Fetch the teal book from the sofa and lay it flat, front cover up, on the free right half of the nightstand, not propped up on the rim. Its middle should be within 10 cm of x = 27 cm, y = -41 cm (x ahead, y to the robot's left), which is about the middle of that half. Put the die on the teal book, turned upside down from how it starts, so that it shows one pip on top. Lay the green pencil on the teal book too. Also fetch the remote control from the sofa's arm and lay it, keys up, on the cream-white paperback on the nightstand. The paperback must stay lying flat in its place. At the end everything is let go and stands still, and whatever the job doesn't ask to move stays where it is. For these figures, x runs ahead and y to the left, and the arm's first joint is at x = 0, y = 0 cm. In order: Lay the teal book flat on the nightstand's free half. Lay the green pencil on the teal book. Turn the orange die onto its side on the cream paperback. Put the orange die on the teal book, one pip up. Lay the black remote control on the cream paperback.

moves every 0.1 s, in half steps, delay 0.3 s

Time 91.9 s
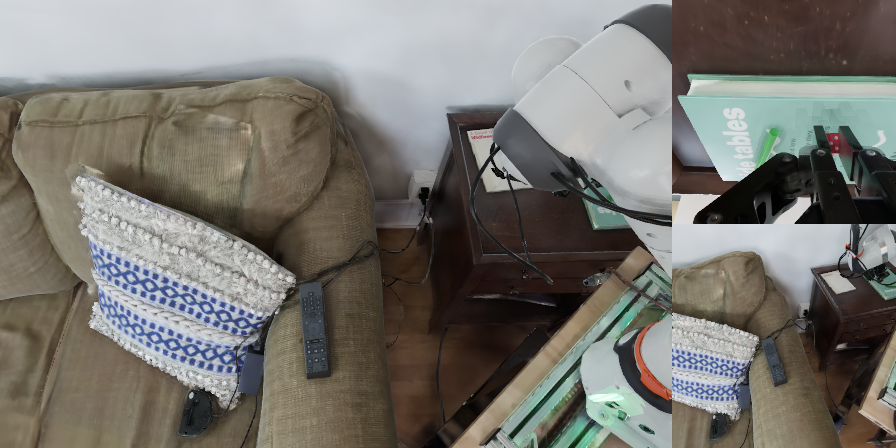C562 R657730403556583502493502600014e570598338

R509502547506490477490
R507502547507492479490
R504504544505492479490
R502502544505492481490
R499498541504492484490
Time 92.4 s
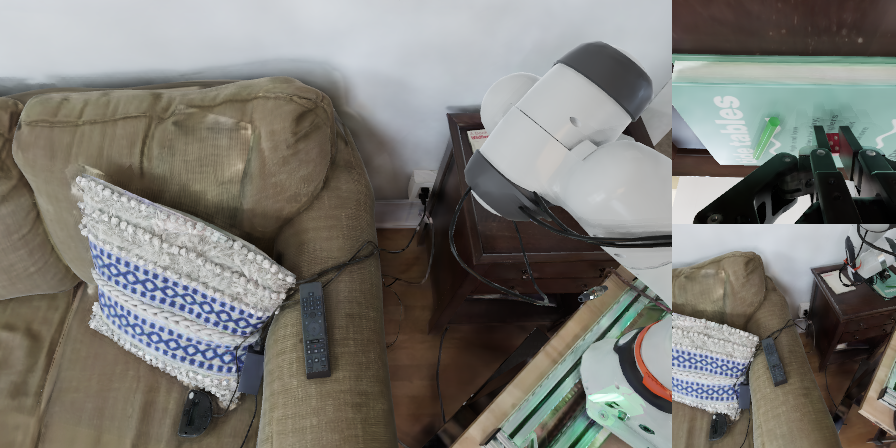C562 R661732403564577504492502600014e564608336

R497496540503492488490
R495496538502492490490
R495496538502494492490
R495496538502494492490
R495496538502494492490
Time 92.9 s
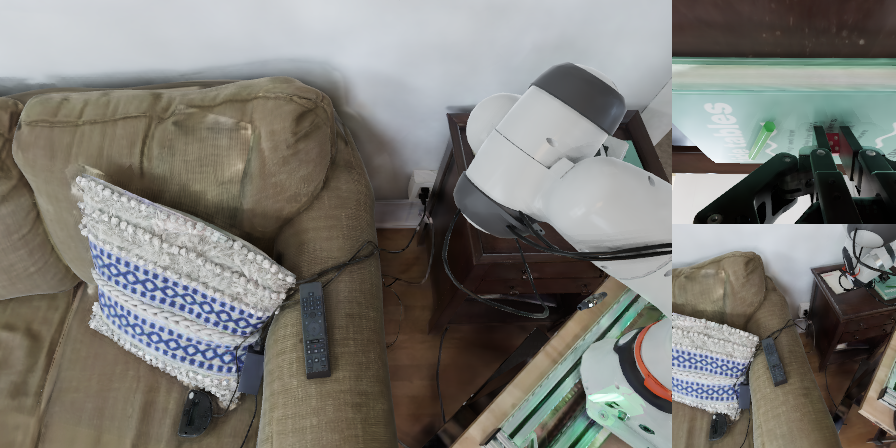C562 R662733404568573505491501600014e561614334

R494496534501494494490
R494496523501496496490
R495496511
R497496503
R499496498
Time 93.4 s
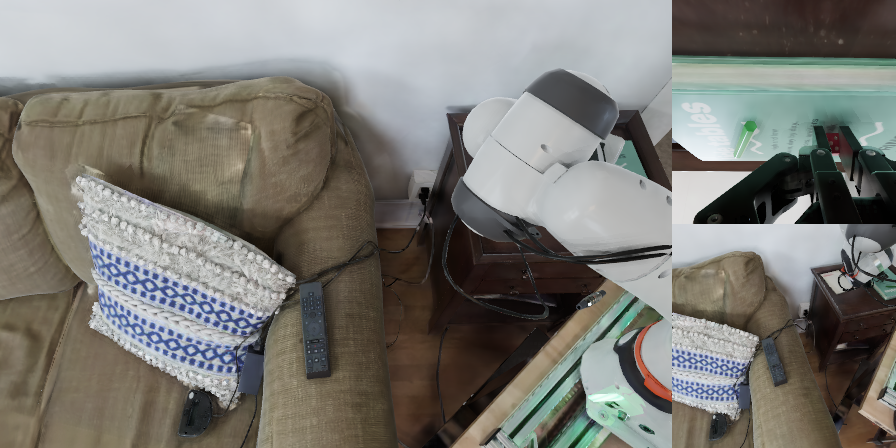C562 R662733408570571508489500599014e560616334

R499496496
R499496494
R499496494
R499498494
R499498496
R499498496
R499498496
R499498496
R497498495
R497498497
R496500499
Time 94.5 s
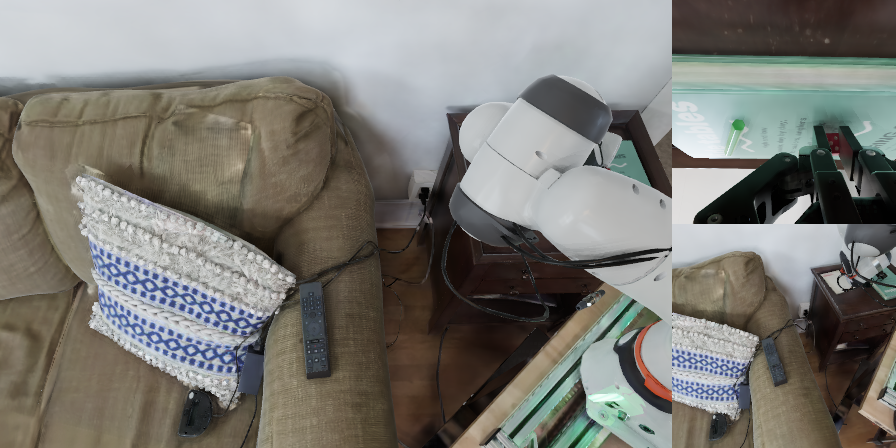C562 R662733409571570508489500599014e560618334

hold
hold
hold
hold
hold
